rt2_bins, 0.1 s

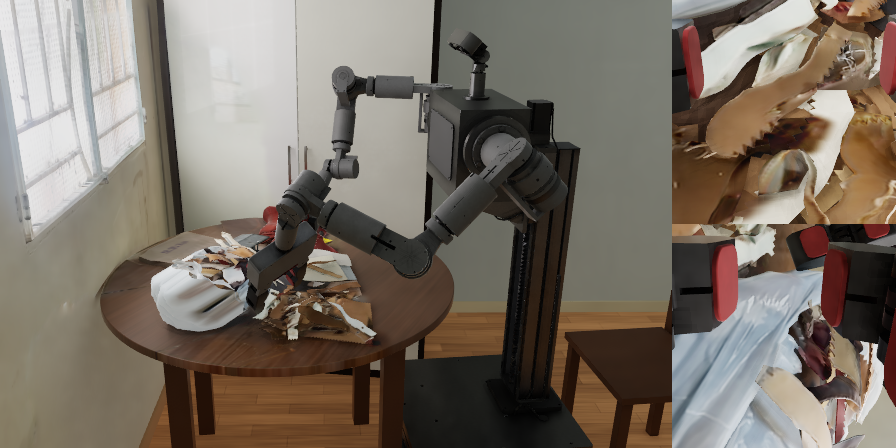R 528 -37 105, 38 85 -37, 9 37 92, 57. L 554 101 75, 8 -67 -74, -83 -45 32, 106. Camera 561 1777 880, -10 -93 -34, -99 10 0

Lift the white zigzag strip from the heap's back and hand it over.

0 128 128 128 128 128 128 126 128 128 128 128 128 128 0
